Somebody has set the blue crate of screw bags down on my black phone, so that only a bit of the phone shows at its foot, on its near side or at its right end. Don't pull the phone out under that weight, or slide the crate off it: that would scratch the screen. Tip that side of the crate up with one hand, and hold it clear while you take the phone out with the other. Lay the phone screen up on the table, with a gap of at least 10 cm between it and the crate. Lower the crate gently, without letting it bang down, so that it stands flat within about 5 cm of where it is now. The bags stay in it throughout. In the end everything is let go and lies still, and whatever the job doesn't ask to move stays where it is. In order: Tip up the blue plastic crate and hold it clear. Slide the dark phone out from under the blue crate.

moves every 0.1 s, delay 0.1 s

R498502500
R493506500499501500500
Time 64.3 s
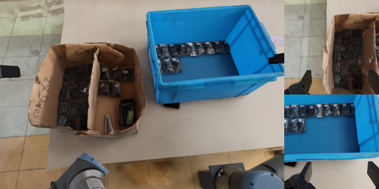C567 R615610327497589545600499508087 L412605308494587549600502508088

R486513499498501500500
R478520498497502500500
R471528496496502500500
R465532494496503500500
R462537491496503500500
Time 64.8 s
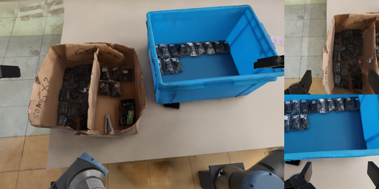C567 R605620325498591540600500506087 L412605308494587549600502508088

R459540489497504499500
R457543486498504498500
R455544483499504498500
R457545479500504498500
R458545477501504497500
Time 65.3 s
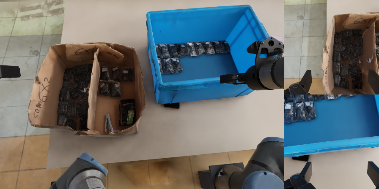C567 R587637319502593538600498500087 L412605308494587549600502508088

R461544476503504497500
R463543476504503498500
R467540475505502499500
R469538476506502499500
R472535476507501500500
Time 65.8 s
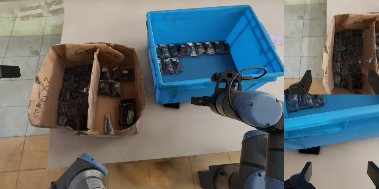C567 R570657308507590542600495495087 L412605308494587549600502508088

R475532478508501501500
R479528480507500502500
R482524483507500502500
R485520486506500502500
R487515488506500502500
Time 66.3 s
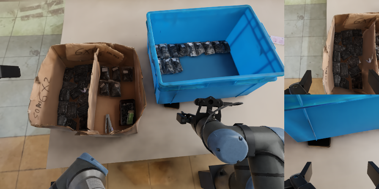C567 R559671298506585553600498493087 L412605308494587549600502508088

R492511492504500502500
R495507495
R498503498
hold
hold
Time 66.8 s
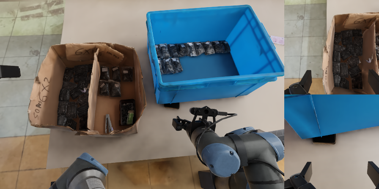C567 R557674296504583556600500493087 L412605308494587549600502508088

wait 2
L502500503500501500500
L507499511501504500500
L515498523501509500500
L525497536502515499500
L537499547502520499500
L551501556503523498500
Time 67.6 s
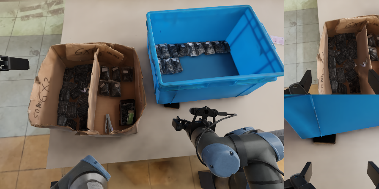C567 R557674296504583556600500493087 L419605317501586550600502495088

L567504562503526498500
L584507564503529497500
L601512562503532497500
L618518555503533497500
L634524544503534497500
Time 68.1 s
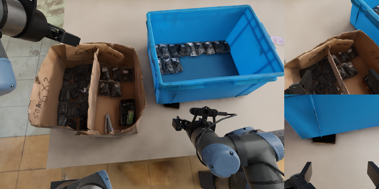C567 R557674296504583556600500493087 L455608345527584548588499452088

L646529530502533497500
L654533514502533496500
L599522504501521497500
L600525492501521497500
L610529481501522497500
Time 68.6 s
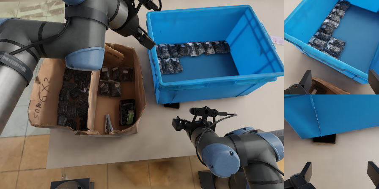C567 R557674296504583556600500493087 L513621355550580532557497418088

L597526481500519498500
L588526474500517498500
L590528466500518498500
L615537450501523497500
L590531453500518497500
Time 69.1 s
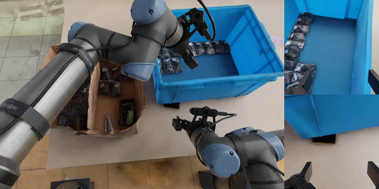C567 R557674296504583556600500493087 L564636340562578513525496403088

L566524461500514498500
L540515475500508499500
L518506489500504500500
L504501498
hold
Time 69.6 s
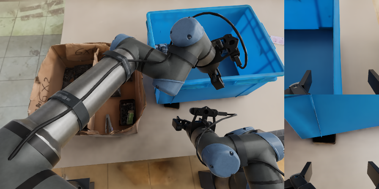C567 R557674296504583556600500493087 L582642330564577504512496401088

hold
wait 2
R499503502 L503503501500500500492
R498505503 L505506501500500500492
R497508506501499500500 L508509501500500500483
R496510507 L508509501501500500491
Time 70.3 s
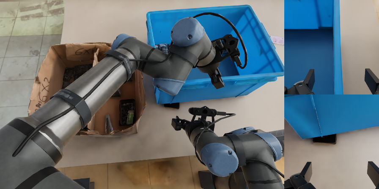C567 R556675296504583556600500493087 L583644330564577504512495401079

R496512508502500500500 L509510501501500500483
R496512507 L509510501500500500492
R496512507502500500500 L509511501499500500484
R496512508 L508510501500500500492
R496512508502500500500 L509510501500501500484
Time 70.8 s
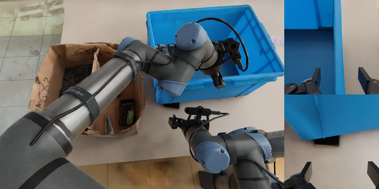C567 R554681300503581558600500494087 L587649331564577504512495401054

R496511508 L509510500500501500491
R496512508502500500500 L509511501500500500484
R497512508 L509510500500500500491
R497512508502500500500 L508510501500500500490
R497511508 L508509500
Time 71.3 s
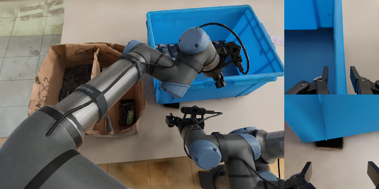C567 R552686303503580560600500494087 L591653331564577504511495401037

R497512508502500500500 L505505500500500500463
R497512508 L502502500500500500465
R497512507502500499500 L500500500500500500467
R497512508502500499500 L498500499501499500483
R497512508 L499500499501500500483
